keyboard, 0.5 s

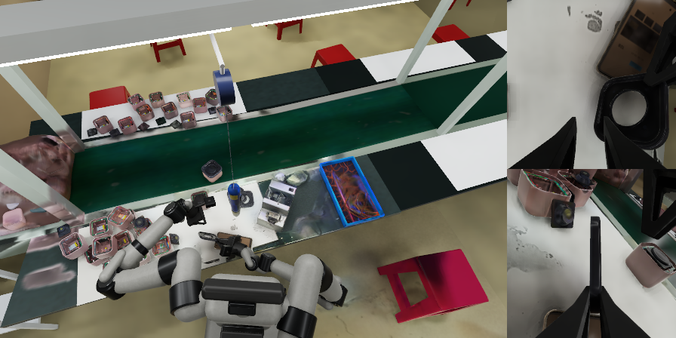R -141 1230 368, -89 20 42, 27 -50 82, 8. L -204 1180 442, 40 92 -6, 33 -20 -92, 22. Camera 1304, 1 86 51, 100 -2 0

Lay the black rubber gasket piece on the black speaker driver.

R> r1 i25 q6 l11 x8 L> a1 r2 s12 j7
